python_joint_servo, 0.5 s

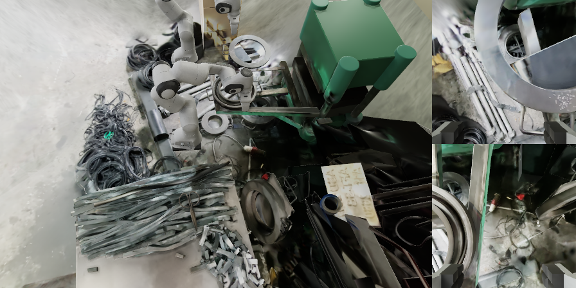R joints 5 -31 9 -155 5 125 54, 352 -298 306, 2 0 -100, 1 -100 0, 69. L joints 0 -32 0 -157 0 124 46, 350 384 295, -2 -1 -100, -1 -100 1, 69. Camera 105 -1332 1781, 3 45 -89, 100 -7 0
right.servo_j([0.090, -0.543, 0.153, -2.710, 0.093, 2.183, 0.948])
right.gripper.move(0.069)
left.servo_j([0.001, -0.552, -0.003, -2.740, -0.008, 2.170, 0.799])
left.gripper.move(0.069)

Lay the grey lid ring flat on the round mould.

right.servo_j([0.141, -0.348, 0.268, -2.589, 0.135, 2.251, 1.109])
right.gripper.move(0.070)
left.servo_j([0.019, -0.433, -0.004, -2.683, 0.013, 2.223, 0.791])
left.gripper.move(0.070)
